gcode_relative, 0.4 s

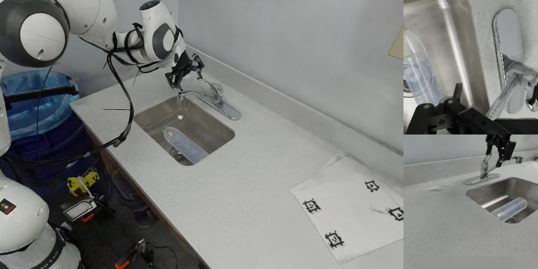R 691 166 122, 37 -9 -93, 89 -25 38, 88. Camera 103 -477 676, 51 51 -69, 71 -71 0

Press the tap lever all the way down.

G91 G1 X0.9 Y-0.3 Z0.4
